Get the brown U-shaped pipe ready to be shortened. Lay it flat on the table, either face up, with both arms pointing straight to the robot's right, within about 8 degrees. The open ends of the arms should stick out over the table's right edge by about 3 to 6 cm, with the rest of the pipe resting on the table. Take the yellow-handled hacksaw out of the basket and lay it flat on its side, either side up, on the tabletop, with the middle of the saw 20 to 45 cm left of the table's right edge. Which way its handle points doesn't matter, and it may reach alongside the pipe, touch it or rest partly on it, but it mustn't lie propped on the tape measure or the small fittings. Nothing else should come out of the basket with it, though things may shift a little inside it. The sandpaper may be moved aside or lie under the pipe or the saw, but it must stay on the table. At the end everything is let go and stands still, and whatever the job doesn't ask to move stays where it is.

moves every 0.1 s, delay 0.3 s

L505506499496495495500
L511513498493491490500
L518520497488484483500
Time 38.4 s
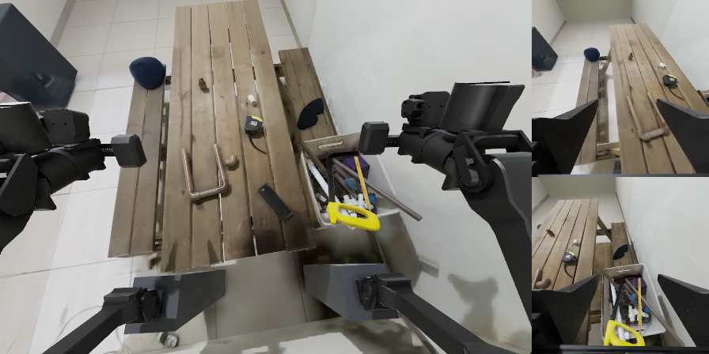C567 R570593323498563578600499503086 L415594316497563577600501504086

L522525496485480479500
L525527496484477477500
L525528496484476477500
L526529496484474480500
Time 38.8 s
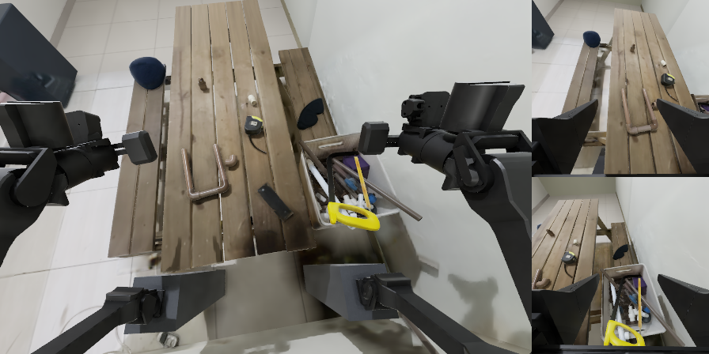C567 R570593323498563578600499503086 L422602315497575566595483524086

L527530495483473482500
L528530495483471486500
L528529496483469488500
L528530496484468492500
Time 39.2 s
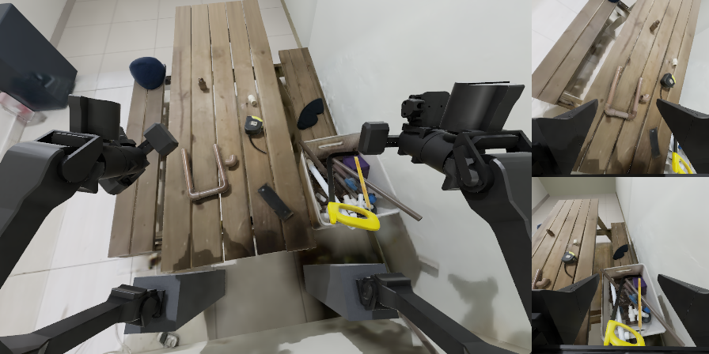C567 R570593323498563578600499503086 L432614312499589546573469561086

L528530495485468494500
L528531495486467497500
L529531495487466500500
L529530495489466503500
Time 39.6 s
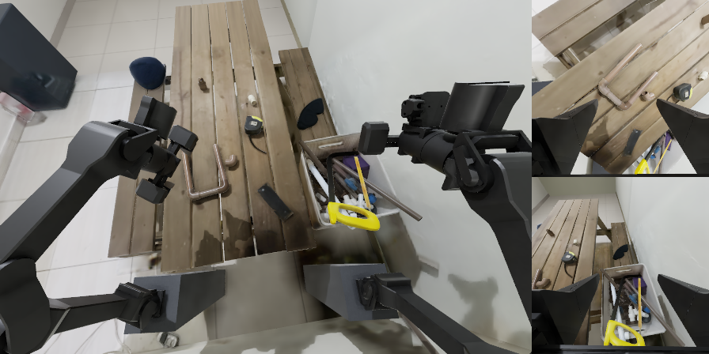C567 R570593323498563578600499503086 L444626310494597524535480591086

L528530496490467505500
L523524497492473505500
L518519497493478504500
L509509498496489502500
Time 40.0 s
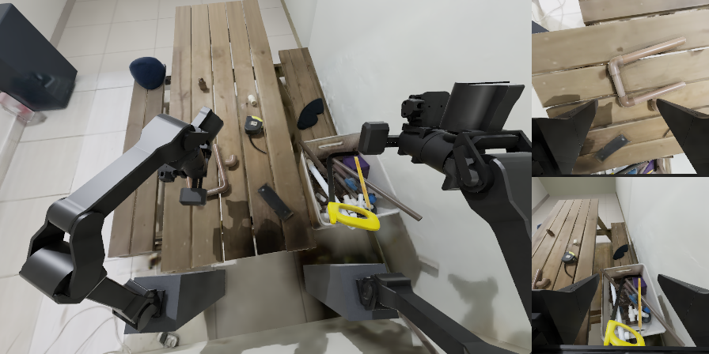C567 R570593323498563578600499503086 L455639308484599502490496599086

L503503500499496501500
hold
hold
hold
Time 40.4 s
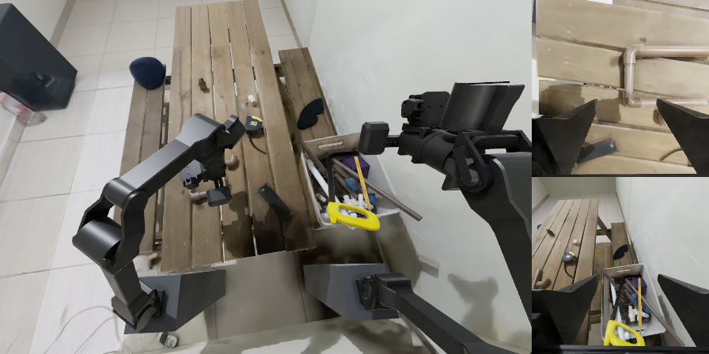C567 R570593323498563578600499503086 L460644307480598493471501596086

hold
L492512501498500505477
L484524502497499510477
L481531501497499511475
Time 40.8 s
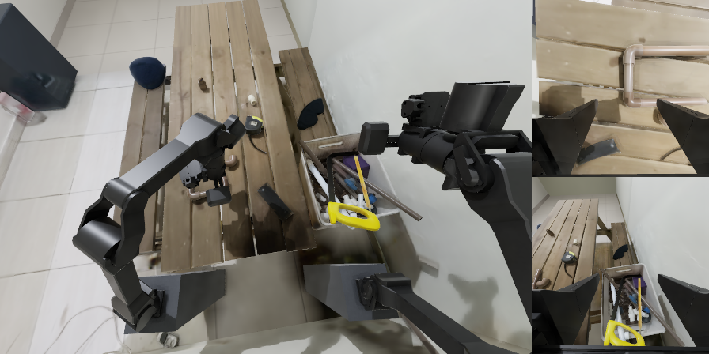C567 R570593323498563578600499503086 L460644307480598493471501596086

L483530501497499509495
L486527499498499505492
L488524498499499502508
L494518498
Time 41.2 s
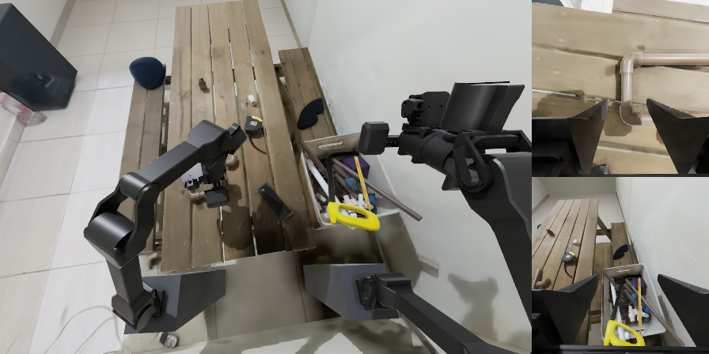C567 R570593323498563578600499503086 L453654307468594489470501596040

L499514500
L500507499500501500460
L500503500500501500460
L500501500500500500467
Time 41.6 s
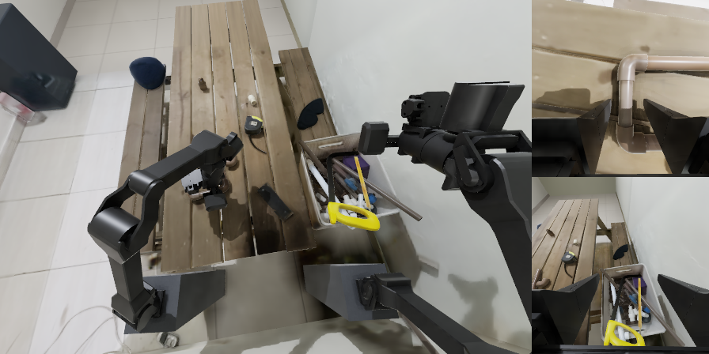C567 R570593323498563578600499503086 L450662307466593488469501595047

L500500500500500500484
L500500500500500500485
L500500500500500500485
hold
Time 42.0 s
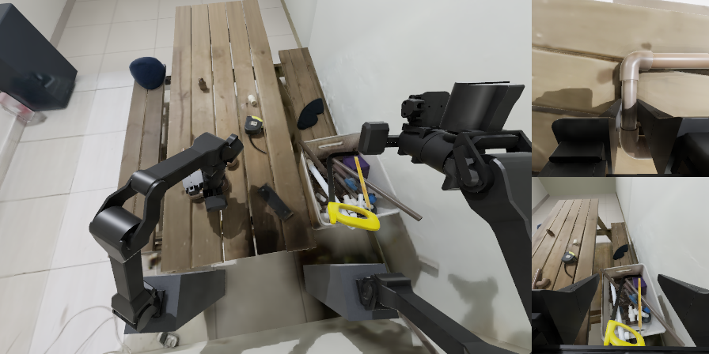C567 R570593323498563578600499503086 L450663307466593488470501595017

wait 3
L500485500
L500471499
L503458502501504500490
L507454504501508500490
L517470512500521500490
L526488519500532500490
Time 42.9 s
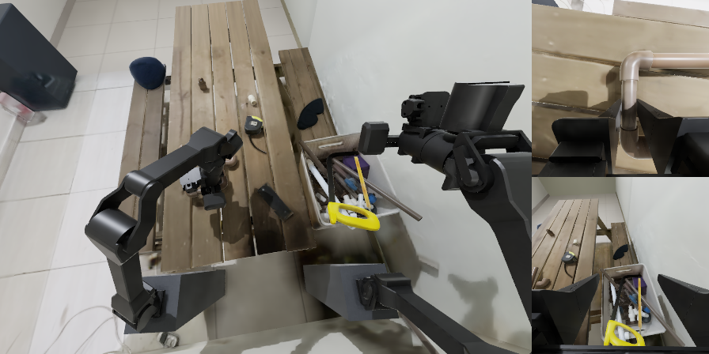C567 R570593323498563578600499503086 L450653307466593489471501596017

L531499524500537501490
L531500524501537501490
L530499523501537501490
L530499523500537501490
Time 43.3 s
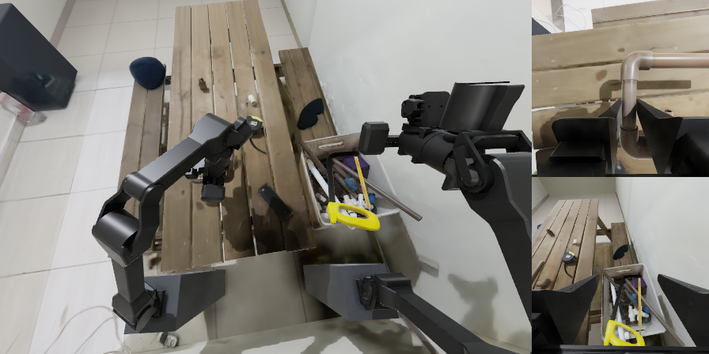C567 R570593323498563578600499503086 L459646314465594502509501600017

L531499524500538501490
L532499524501538501490
L532499523501537501490
L531498523501537501490
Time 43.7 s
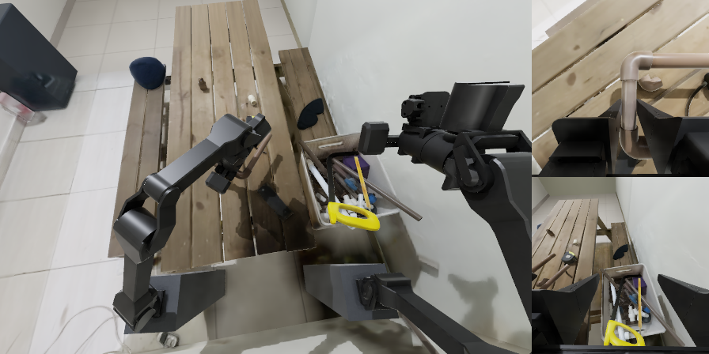C567 R570593323498563578600499503086 L471646323470594519557502582017

L531499523501537501490
L531500523500537500490
L526509518500529500490
L519519513500521500490
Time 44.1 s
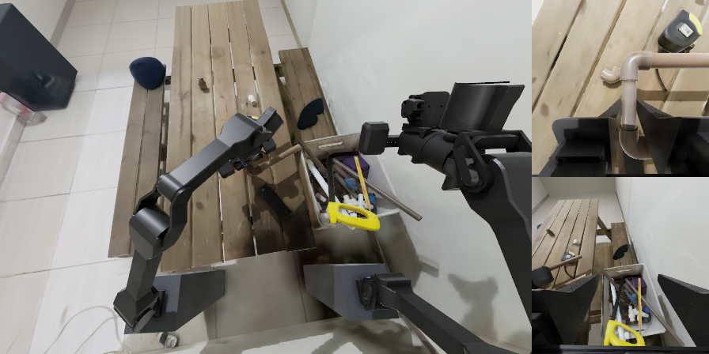C567 R570593323498563578600499503086 L483646333483593532590502543017

L509529507500510500490
L504534502500504500490
L501528500
L500519500
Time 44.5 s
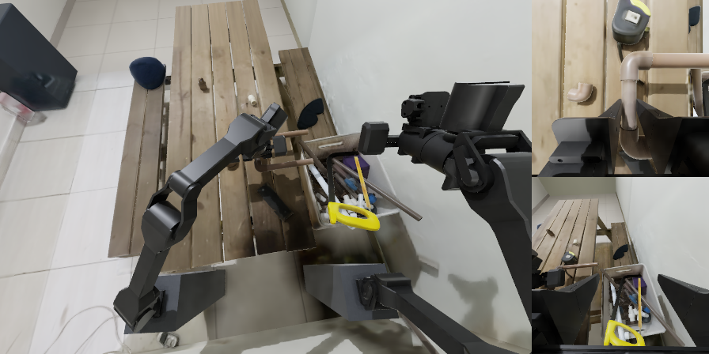C567 R570593323498563578600499503086 L491653339495594535599501512017

L500512501
L501511500
L500506500500500500531
L499502500500500500531
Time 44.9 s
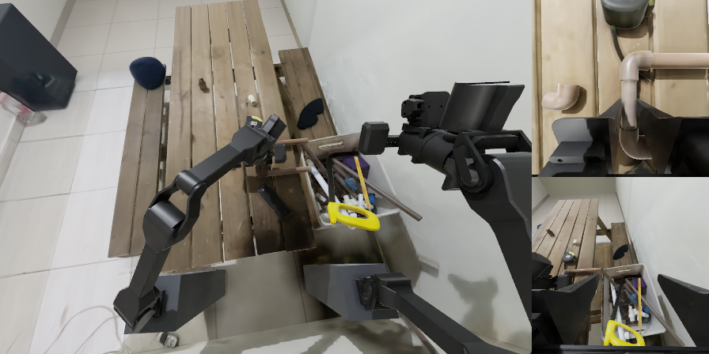C567 R570593323498563578600499503086 L491662339495594535599501512017

L499502500500500500527
L500501499500500500506
hold
hold
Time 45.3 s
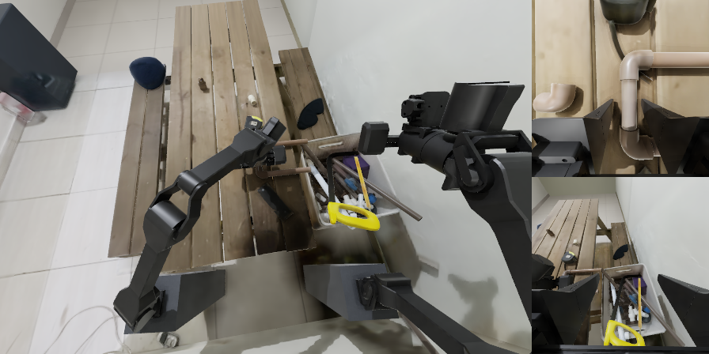C567 R570593323498563578600499503086 L491663339495594535599501512049

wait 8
L499487500
L498474499
L492460493
L485453487501500499500
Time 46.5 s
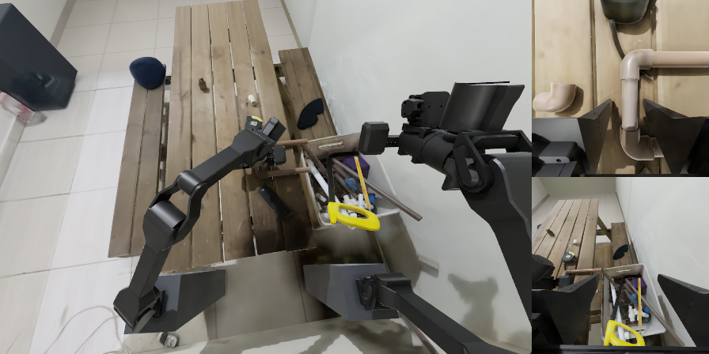C567 R570593323498563578600499503086 L491662339495594535599501512046

L470456485504500498500
L459462486506501497500
L453467486507502497500
L452466486508502497500
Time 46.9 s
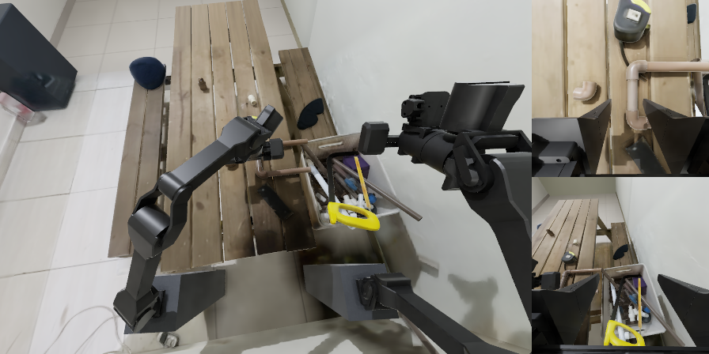C567 R570593323498563578600499503086 L485644334496593537599499512046

R497511493496501501500 L452467486509502497500
R494523486492501503500 L451468487509502498500
R489538477487502504500 L452468487509501499500
R487546472485503505500 L452467487510501500500
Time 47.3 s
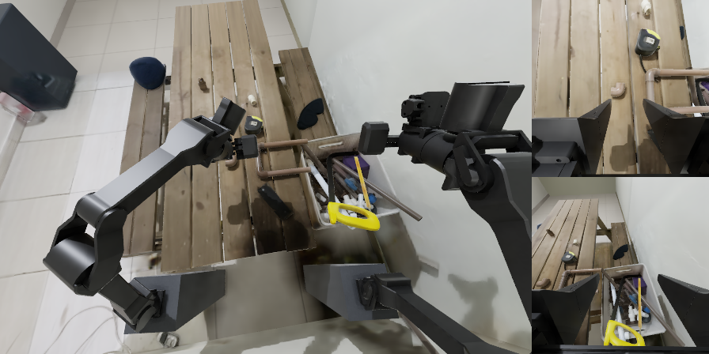C567 R570594323498564577600499503086 L466630329501588547599494510046

R484551468483504505500 L452467486511501502500
R485552467482505504500 L452467486511502503500
R485552467482505502500 L451467486511501503516
R486552468483505500500 L452467487511501504517
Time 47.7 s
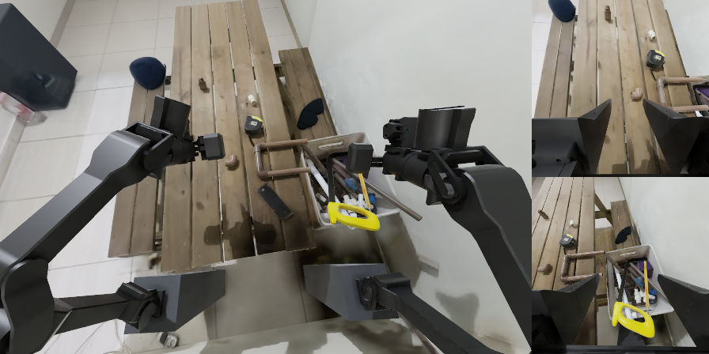C567 R565612312497578563600506498086 L446616325502581559599492507046

R486551468484505498500 L454468487511501505523
R486551469485505498500 L455469487510501505513
R488541474488504498500 L464474490509501504516
R491532480491504498500 L472479492507500503506
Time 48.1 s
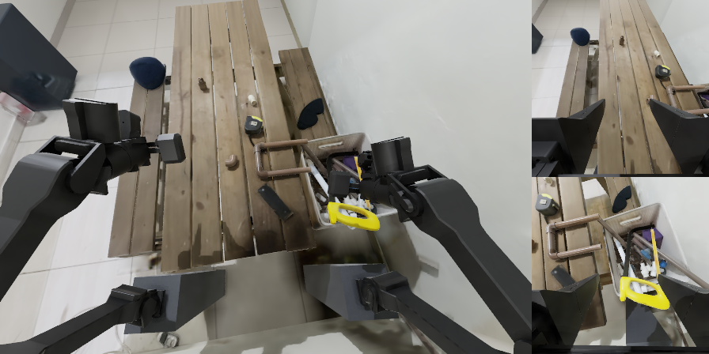C567 R559632299500590543599505490086 L426603319499571571600497505070

R495516490495502499500 L487490496503501502506
R499505497 L496497499
R500499501
hold
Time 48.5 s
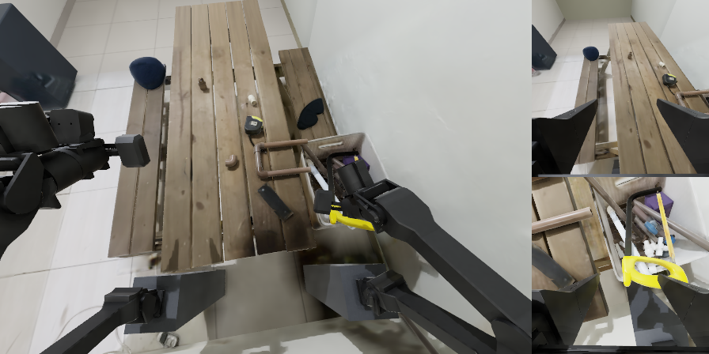C567 R555646290504595530599500484086 L414594316496563577600501505087

hold
hold
hold
R503510508497500499492
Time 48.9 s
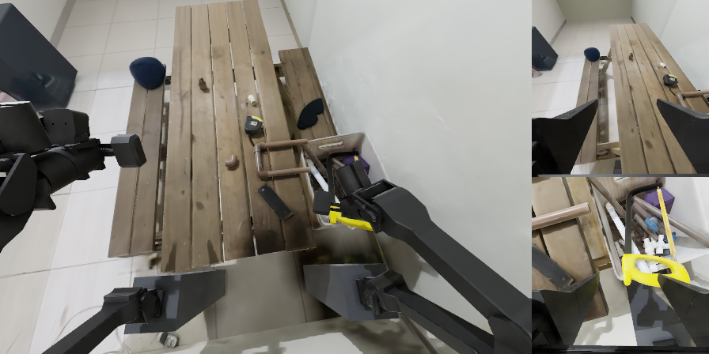C567 R555645290504595530599500485086 L415594316497563577600501504087

R505521516494500498492
R509531524490500496486
R510536529488500496489
R511538531487500496482
R511538530488501496493
R509534524491501497490
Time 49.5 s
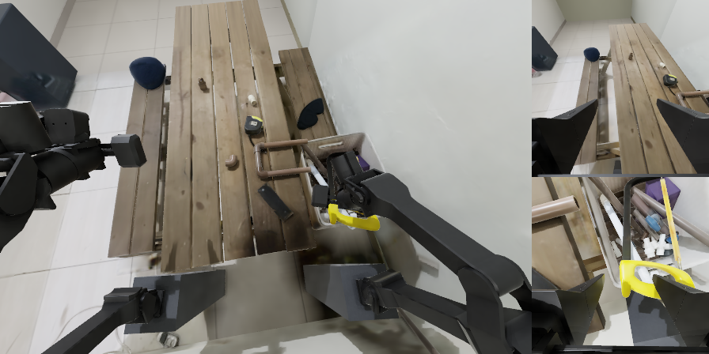C567 R558657299509598518599494485059 L415594316497564577600501504087

R506529518493500498500
R504525511497500499500
R503523507
R502518501
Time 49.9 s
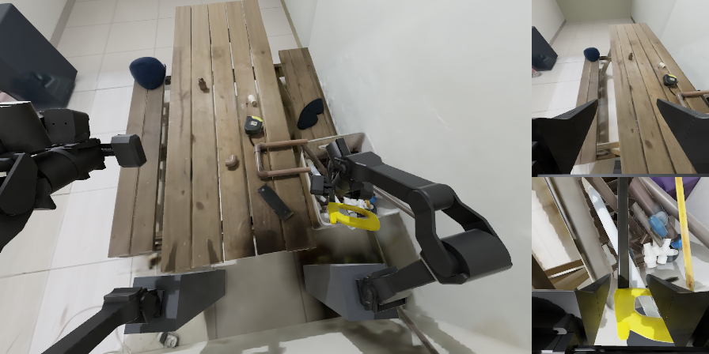C567 R562671309513599504598488485045 L415594316497564577600501504087

R501514498
R501507498499500500460
R501503499499500500460
R500500500500500500467
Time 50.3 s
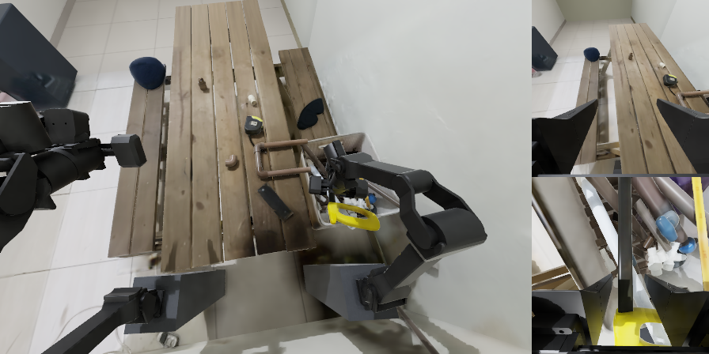C567 R562678310513599504598488485047 L415594316497564577600501504087

R501500500500500499482
R502500500500500499483
R502500500500500499483
R501500499
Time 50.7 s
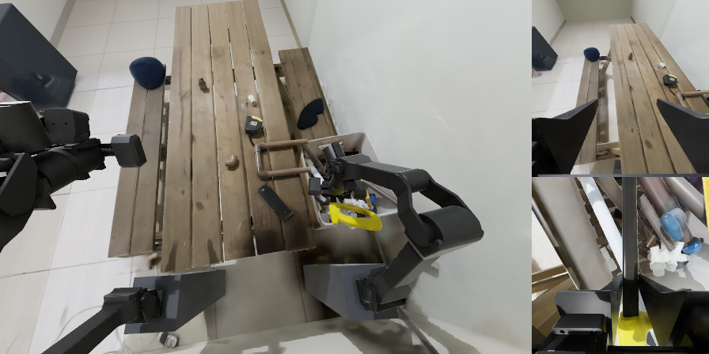C567 R562679310512599503598488486018 L415594316497564577600501504087

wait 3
R500490498
R500479496501500500490
R498470496503500500490
R496468496505501501490
R494461496512501502490
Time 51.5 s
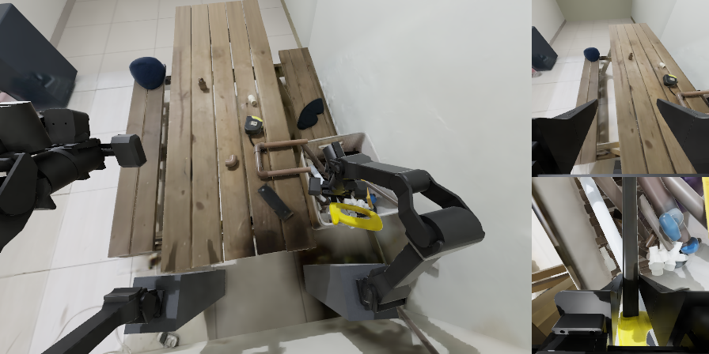C567 R563675309514599503598487486018 L415594316497564577600501504087

R492455495518501503490
R491451494523501503490
R490451495525501503490
R491459496521501503490
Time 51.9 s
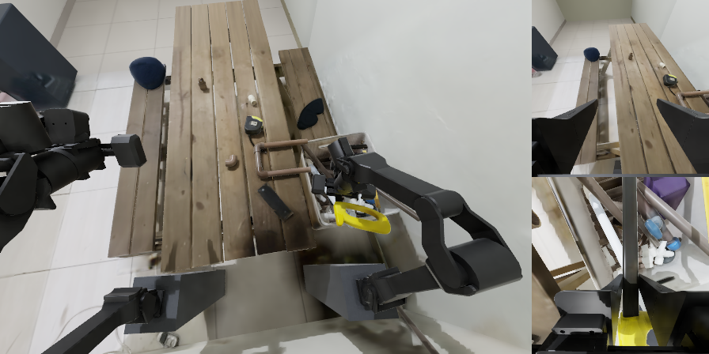C567 R561660307512598517598490483018 L415594316497564577600501504087

R493468497517501502490
R495483499509500501490
R497493500503499501490
R498498500
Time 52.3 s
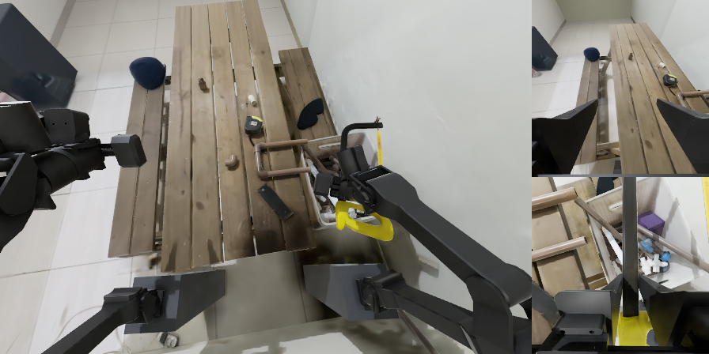C567 R559644305510589544598499479018 L415594316497564577600501504087

R497499500
R497498501
R497498501
R499498501
